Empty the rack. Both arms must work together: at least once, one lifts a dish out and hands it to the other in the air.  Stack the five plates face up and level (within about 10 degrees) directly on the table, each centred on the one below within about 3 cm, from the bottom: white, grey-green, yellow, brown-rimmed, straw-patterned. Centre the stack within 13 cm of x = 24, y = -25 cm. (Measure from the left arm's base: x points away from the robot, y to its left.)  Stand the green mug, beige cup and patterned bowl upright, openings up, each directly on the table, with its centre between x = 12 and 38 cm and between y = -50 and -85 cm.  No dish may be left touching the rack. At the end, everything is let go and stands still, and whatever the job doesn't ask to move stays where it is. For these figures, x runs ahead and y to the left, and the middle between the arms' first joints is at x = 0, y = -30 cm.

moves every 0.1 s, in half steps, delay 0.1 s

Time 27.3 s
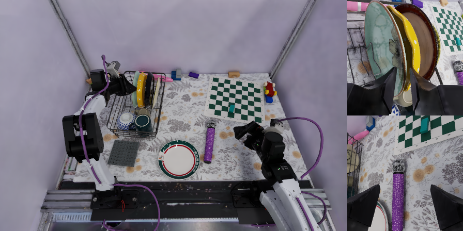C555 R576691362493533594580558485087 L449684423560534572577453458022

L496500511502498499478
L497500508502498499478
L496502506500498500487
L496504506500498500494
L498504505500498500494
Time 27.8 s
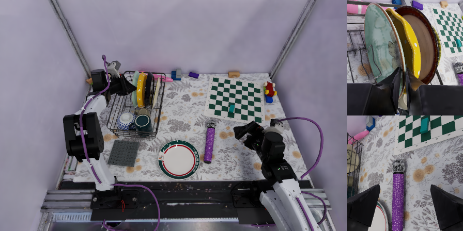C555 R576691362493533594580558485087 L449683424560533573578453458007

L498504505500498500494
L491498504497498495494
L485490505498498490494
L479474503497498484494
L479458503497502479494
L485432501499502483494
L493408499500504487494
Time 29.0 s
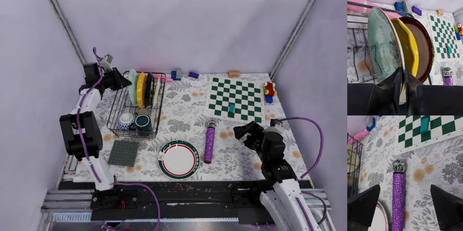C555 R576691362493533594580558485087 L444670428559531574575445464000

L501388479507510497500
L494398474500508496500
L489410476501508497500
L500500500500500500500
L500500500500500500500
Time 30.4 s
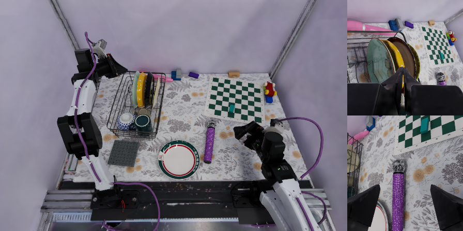C555 R576691362493533594580558485087 L443658430560528575574445461000

hold
hold
L501504497
L500504496
L500502496
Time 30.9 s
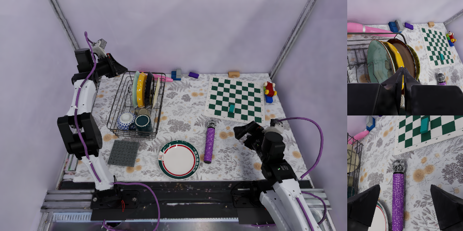C555 R576691362493533594580558485087 L443658430560527575574446461000

hold
L501496497
L501496497
L501496497
L501496497
L501496497
L501496497
L501496497
L501494497
L501494497
L501494497
L492504484500502504514
L485514472499504507510
L472526449501504511519
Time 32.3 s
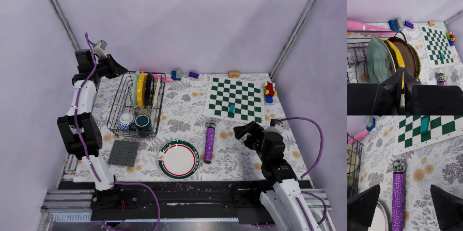C555 R576691362493533594580558485087 L443659429560528575575446461011

L464536433500506513508
L456538430500506513507
L476540454502506513500
L501544475502508510500
L519550489501508506500
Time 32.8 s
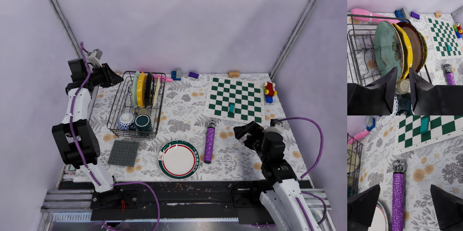C555 R576691362493533594580558485087 L437665418558533575578450462019

L518544500503508505500
L515524504505506506500
L514514511507506506500
L512514512506504504500
L513518514504502505500
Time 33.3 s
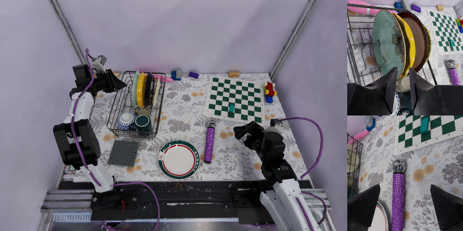C555 R576691362493533594580558485087 L439670418559533573577451460019

L513522514
L514522516
L510524517
L507524514
L503524512
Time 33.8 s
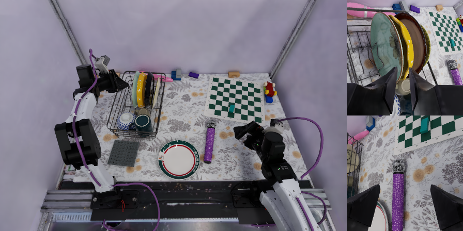C555 R576691362493533594580558485087 L442671419560532574578454457019

L501524511
L500524509
L500522509
L500524509
L499522507
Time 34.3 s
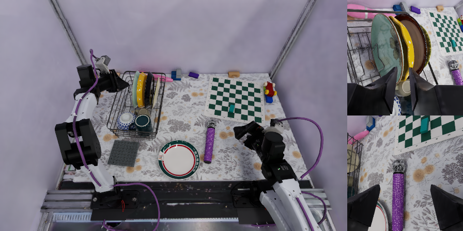C555 R576691362493533594580558485087 L442671419559532574578454457019

L499520507
L500516504
L501506502
hold
hold
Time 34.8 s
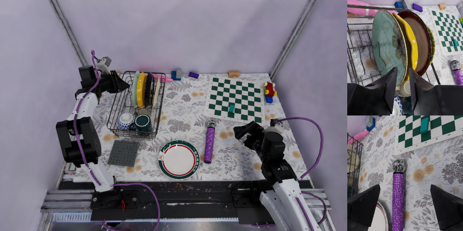C555 R576691362493533594580558485087 L442674420559534573578453459019

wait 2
L506506504
L512514507
L519522511
L521528512
L520530515
L517528516
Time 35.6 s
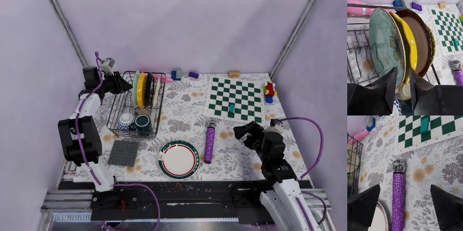C555 R576691362493533594580558485087 L446678421560534573578453458019

L514522516
L511518515
L508514512
L508512512
L507514510
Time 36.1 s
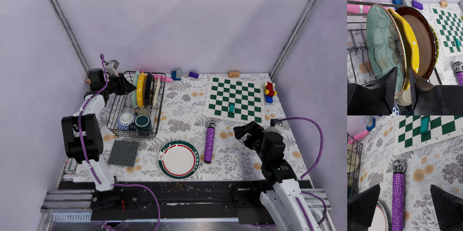C555 R576691362493533594580558485087 L448682423559534573578453458019

L507516510
L507516510
L503510507
L501506506
L499502503501500502480
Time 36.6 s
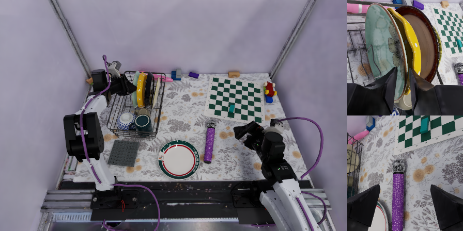C555 R576691362493533594580558485087 L450684424559534573578453458019

L499502503501500502480
L499502503500500500488
L497504504499498503494
L497504504499498503494
L497504504499498503494
L498504501
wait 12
L492496502500500496494
L486490502498500490494
L478474501499500483494
L475458503498500477494
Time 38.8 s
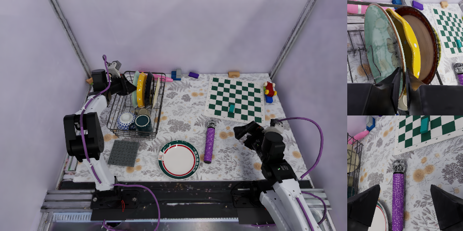C555 R576691362493533594580558485087 L450683424560533573577453458007

L477434502497500479494
L487408500499502483494
L499386498503506488495
L505364496508508489495
L504346498514510491495
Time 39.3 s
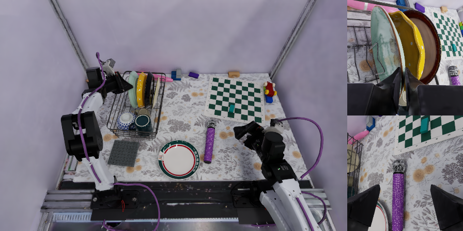C555 R576691362493533594580558485087 L445680425558536573576445467005

L508358498518510491495
L505350497521510492495
L500352496521512492495
L495346494521512492495
L491350495523512493495
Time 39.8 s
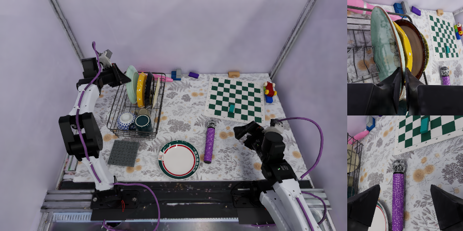C555 R576691362493533594580558485087 L444667426558538572576443469005

L489364492523512493495
L493392490522510494495
L498408490522510496495
L504418489522512496495
L507418492525514497495
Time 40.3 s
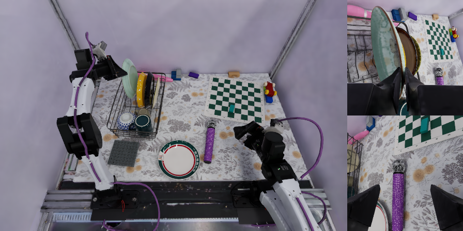C555 R576691362493533594580558485087 L442661426558538572576442470005

L506414495527512496495
L506410495530512497495
L508414494528512498495
L508428494525512497495
L509444491520510500495
